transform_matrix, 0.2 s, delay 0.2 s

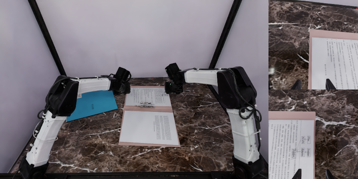R 502 -224 64, 54 -2 -84, -5 -100 0, 35. L 520 79 67, 67 -14 -73, -4 -99 16, 36. Camera -185 2 657, 77 1 -64, 0 -100 -2
right matrix: 0.841 -0.047 0.539 0.502 -0.040 -0.999 -0.024 -0.224 0.540 -0.002 -0.842 0.064; gripper: 0.035
left matrix: 0.741 -0.035 0.670 0.520 0.081 -0.987 -0.141 0.079 0.666 0.159 -0.729 0.067; gripper: 0.036

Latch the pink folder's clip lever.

right matrix: 0.852 0.262 0.453 0.481 0.200 -0.963 0.180 -0.214 0.484 -0.063 -0.873 0.077; gripper: 0.026
left matrix: 0.882 -0.130 0.453 0.491 0.082 -0.904 -0.419 0.082 0.464 0.407 -0.787 0.091; gripper: 0.054
